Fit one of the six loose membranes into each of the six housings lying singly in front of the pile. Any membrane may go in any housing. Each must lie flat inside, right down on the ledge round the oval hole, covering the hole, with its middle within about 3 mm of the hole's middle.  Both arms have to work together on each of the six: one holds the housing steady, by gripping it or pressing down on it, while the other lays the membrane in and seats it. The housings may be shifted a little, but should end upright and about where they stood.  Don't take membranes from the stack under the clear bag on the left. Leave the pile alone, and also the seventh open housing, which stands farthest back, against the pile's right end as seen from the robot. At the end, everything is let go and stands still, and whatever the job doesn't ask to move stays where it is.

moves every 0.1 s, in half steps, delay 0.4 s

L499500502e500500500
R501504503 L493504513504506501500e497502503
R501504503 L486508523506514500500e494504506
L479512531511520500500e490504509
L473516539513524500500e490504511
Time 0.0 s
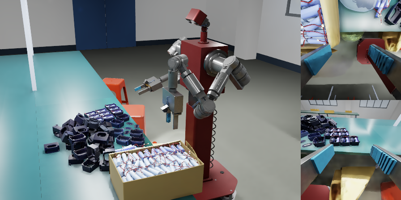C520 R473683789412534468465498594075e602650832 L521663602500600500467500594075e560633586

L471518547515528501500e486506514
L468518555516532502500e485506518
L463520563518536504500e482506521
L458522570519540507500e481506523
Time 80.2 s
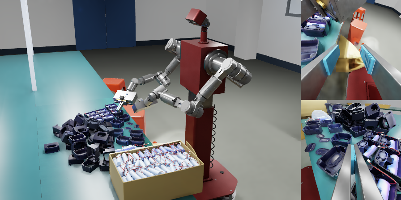C520 R443697731466541415407500537000e516667839 L478697736474558577589484542041e545651632

L488502481491488501500e520526528
L484504479492486499500
L482502479491486501500
R500498500 L480502478493486502500e515518524
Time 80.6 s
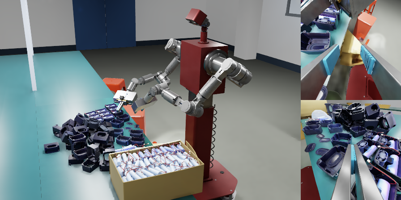C520 R443697731466541415407500537000e516667839 L476697731468568566584488553041e545653635

L480502478495486502500e520522528
R498500499 L481502481495484502500
L482502479495484502500
R500498500 L481500481497486503500
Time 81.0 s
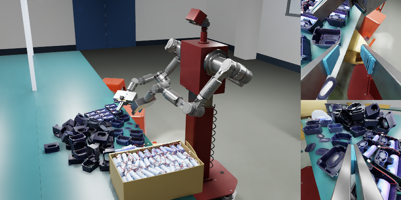C520 R443697731466541415407499537000e516667839 L472697726461571558578492562042e548656638

R500498500 L483500481497486503500
L489500488497490501500e511510517
L489500488497492501500e511510517
L488500487499490504500
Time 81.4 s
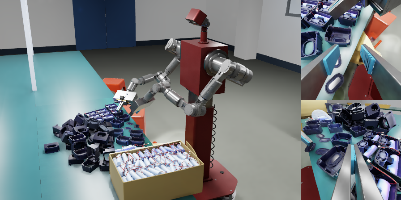C520 R443697731466541415407499537000e516667839 L468697722453572551570495571042e551659642

L488500487499490504500
L489498488499492502500
L491498490499492502500
L496500494
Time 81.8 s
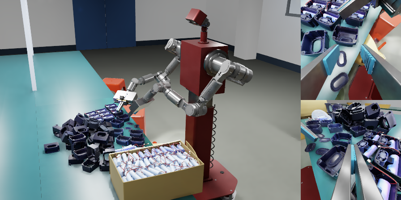C520 R443697731466541415407500537000e516667839 L466697719449573546566497575042e552660645

L496502494499496502500
L494504494
L494504494499496502500
L494504494499494502500
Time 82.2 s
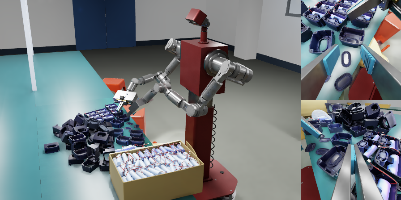C520 R443697731466541415407500537000e516667839 L463697717445572542560499580042e553661645

L494504494
L495502496
L499502497
L499504497500498500500
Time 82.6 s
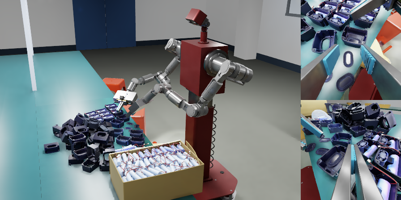C520 R443697731466541415407500537000e516667839 L462697715442571540557500582042e554662646

L501506498
L501506498
L499504497
L499504497
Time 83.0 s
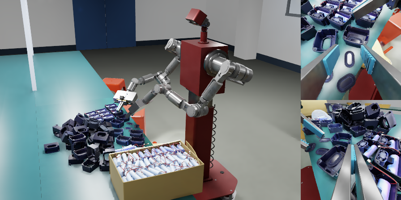C520 R443697731466541415407500537000e516667839 L462698715442571539556500583042e554662646

L498504499
L500506500
L501506498
L499504497
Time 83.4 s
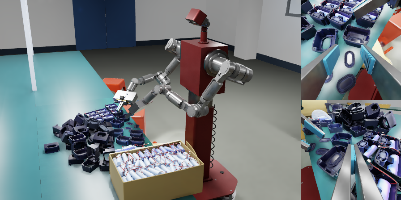C520 R443697731466541415407500537000e516667839 L461699715441571539556500583042e555662646

L499504497
L500504500
R501500498 L500504500
hold
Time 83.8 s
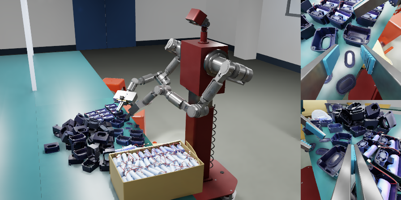C520 R443697731466541415407500537000e516667839 L461700714442571539556500583042e555663646

hold
hold
hold
L504510499500498500500
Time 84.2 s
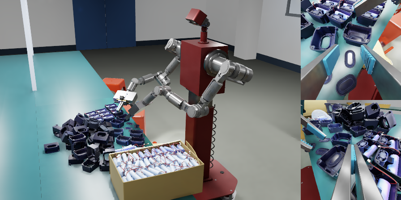C520 R443697731466541415407500537000e516667839 L461700714442571539556500583042e555663646

R500498500 L507520498500496500500
R497498501 L505526498
R497498501 L501524498
L499522497
L499522497
L499518497
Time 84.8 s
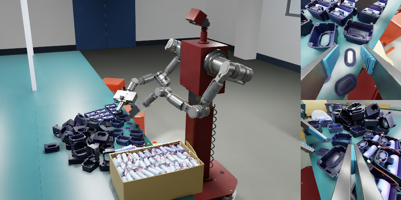C520 R443697731466541415407500537000e516667839 L462703714441571538554500584042e556664646

R500502500 L500512500e509506510
L500508500e509506510
R503502499 L502506501
R503502499 L500504500500500500480
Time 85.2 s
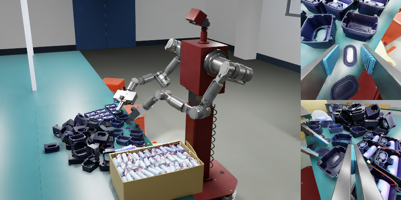C520 R443696731466541415407500537000e516667838 L462708714441571538554500584042e558665646

L500504500500500500480
L500504500500500500492
L500504500500500500493
L499498502500500500493
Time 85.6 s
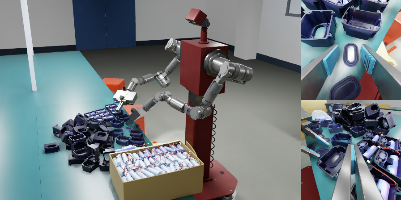C520 R442697731466541415407500537000e516667838 L462709713440571538554500584036e559666647

L499492504
R496500492 L501484503
R495500485 L503476503
R495500483 L501472503
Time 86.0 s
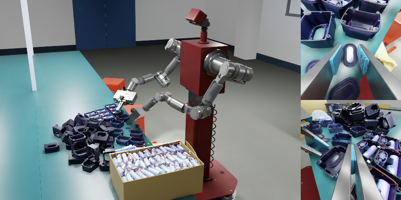C520 R442697731466541415407500537000e516667838 L461709714440570539554500584030e559666647

R495500483 L501472503
R493500485 L499472502
R495500485 L500472500
R493500483 L493476495
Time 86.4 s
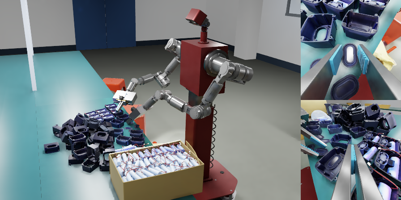C520 R442697729466541415407500537000e515667837 L462707714441571538554501584030e558665648

R492500480 L486478493
R495498485 L487486493
R496500488 L483492494
R494500487 L477494492
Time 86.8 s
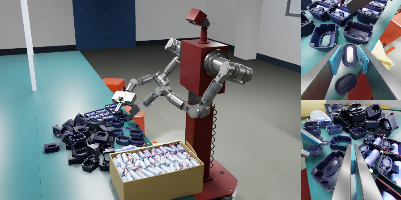C520 R441697726466541415407500537000e514667834 L462701714441571538554500584030e557664648

R495500485 L475492493
R495500485 L475494493
R495500485 L474494491500498500490
R495500485 L474496491e477478486
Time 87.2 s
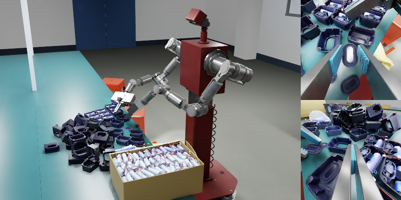C520 R439697723466541415407500537000e512668832 L459698712441571538554500584030e554662647

R495500483 L475496493e476478483
R495500485 L474496491
R494498487 L477496492
R495500490 L486496493
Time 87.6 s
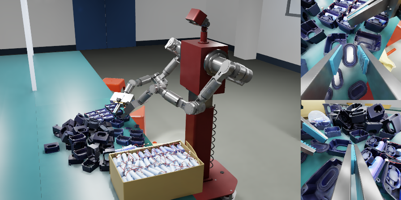C520 R438697720466541415407500537000e510668829 L453697711441571538554500584029e551658647

R497500490 L487496495
R497500490 L483498494500498500490
R497500490 L482496496
R497500490 L484496497e486482491
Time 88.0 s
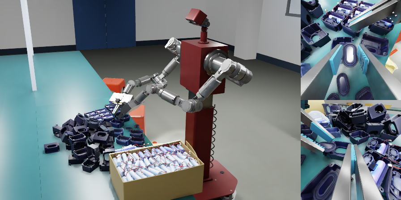C520 R437697717466541415407500537000e509668827 L449697709441571537553501584029e547654645

R496500492 L487498495e487484489
R496500492 L487500495
R495500490 L489504496
R495500490 L491502497
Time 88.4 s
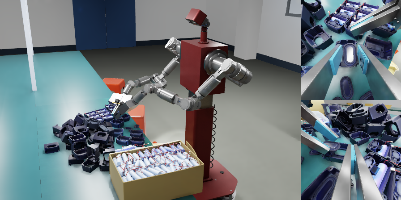C520 R436697715466541415407500537000e508667825 L445696708440571537553500585029e545652646

R497500490 L492502497
R498500493 L492502497
R498500495 L496504499
R498502495 L500506500
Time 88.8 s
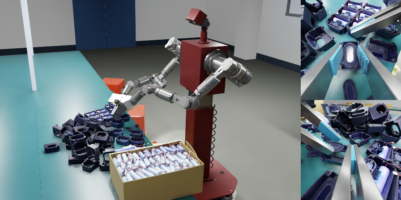C520 R435697713466541415407500537000e507667823 L443697707440571537553501585029e543649645

R498500495 L500506500
R499500496 L500506500
R499502497 L500506500
R499502497 L500504500
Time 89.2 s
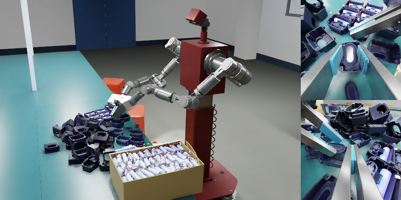C520 R435697712466541415407500537000e507667822 L442697707440571537553500585029e543649645

R499502497 L500504500
R499500497 L498504499
R499500496 L500504500
L500502500
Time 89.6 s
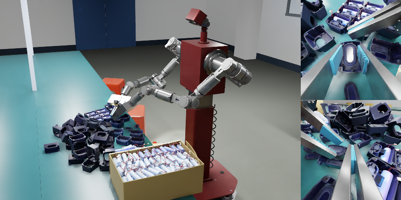C520 R435697711466541415407500537000e506667821 L442699707440571537553500585029e543649645

R500502500 L500502500
R500504500 L500504500
R498506499
R497504501 L500504500
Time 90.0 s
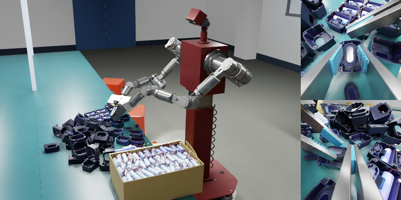C520 R434697710466541415407500537000e506667820 L442700706440571537553500585029e543649645

R500502500
R500502500
hold
hold
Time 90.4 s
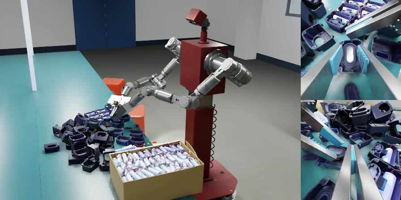C520 R434698710466541415407499537000e506667820 L442700707440571537553500585029e543649646

hold
hold
hold
R503506499 L500498500
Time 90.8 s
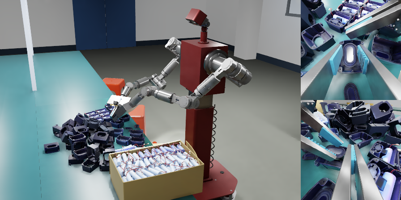C520 R434698710466541415407499537000e506668819 L442700707440571537553500585029e543649646

R508512496 L499496502
R508514496 L499496504
R504508499 L499498502
R500504500 L500504500
R500506500 L500508500
R500506500 L500508500
R500504500 L500506500
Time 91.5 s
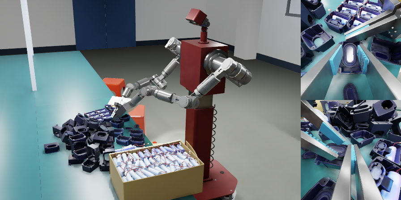C520 R435701710466541415407499537000e507668819 L442700707440571537553500585029e543649646

R500504500 L500506500
R502504501 L500506500
L500508500
R500504500 L500506500
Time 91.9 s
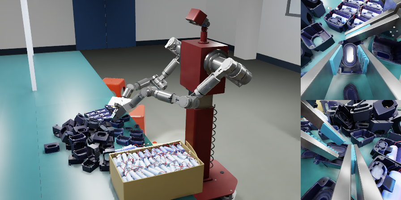C520 R435701709466541415407499537000e508669818 L442701707440571537553500585029e543649646

L500504500
R500502500 L500504500
R502504501 L500504500
L500504500
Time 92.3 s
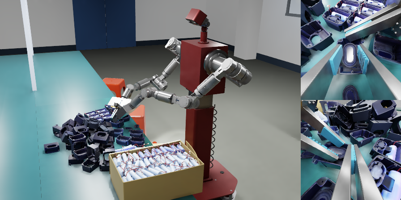C520 R435701710465540415407500538000e508669818 L442703707440571537553500585029e543649646

L500504500
R501504503 L500504500
L500504500
L500504500
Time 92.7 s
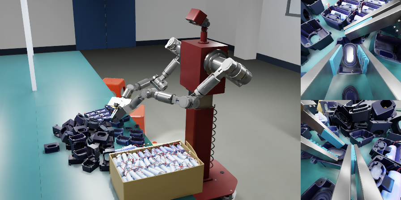C520 R435701710465540415407499538000e508669818 L442704707440571537553500585029e543649646

L500504500
R500504500 L500504500
L500504500
L500504500
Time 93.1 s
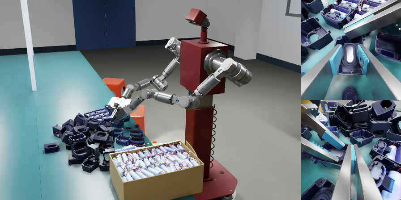C520 R435701710465540415407499538000e509669818 L442705707440571537553500585029e543650647

hold
hold
hold
hold
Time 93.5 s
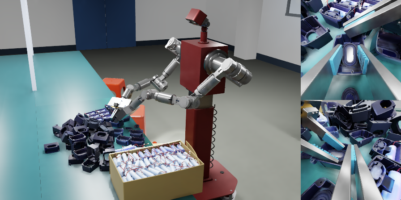C520 R435701710465539415407500538000e509669818 L442706707440571537553500585029e544650647

R502502501500502500500 L498500499
R502504501 L497502497500502500490
R503506503500502500500 L497500497
R504504501500504500500 L495500496500504500490
R502506501 L495500496
R501506503 L496498499
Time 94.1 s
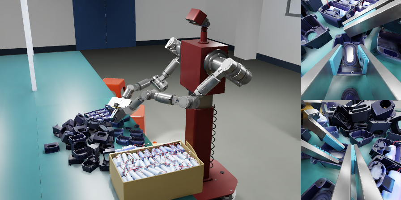C520 R435701710464539415408499538000e509670818 L442706707440571537553501585029e544650647

R502504501
hold
hold
R501504503
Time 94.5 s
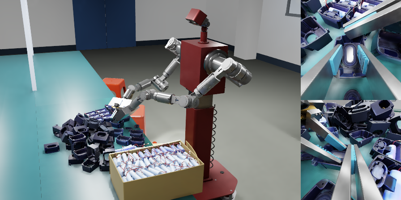C520 R435701709463538416408500540000e510670818 L441706707441571538555501583029e543648647

R502504501
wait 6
R501504503 L500502500500502500504
L500500500500500500490
L501500498500500500493
L500500500500502500494
L500500500502500501493
hold
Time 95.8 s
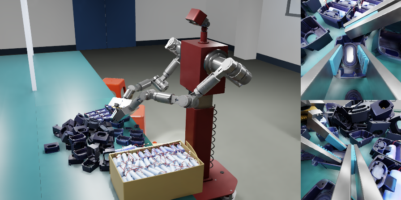C520 R435701709463538416408500540000e510670818 L441706707441571539556501583029e542648646

hold
hold
hold
R501502498 L501500503500498500514
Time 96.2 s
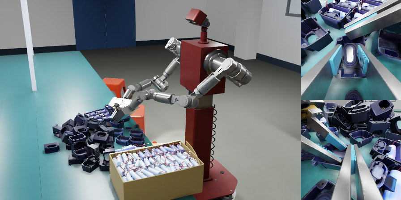C520 R435701709463538416408500540000e510670818 L441706707441571539556500583029e543648646

R501500498500496500500 L503502503500496500505
R499500497500494500500 L503502503500494500500
R499500497 L503502503
R500500500500498500500
L500500500
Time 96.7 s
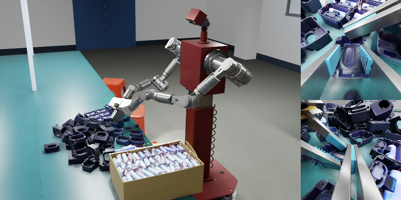C520 R435701709463538415408500540000e510670818 L441706707441571539555500584036e543649647

L498498499
L498498499500498500484
L499498502500498500484
L499498502500500500494
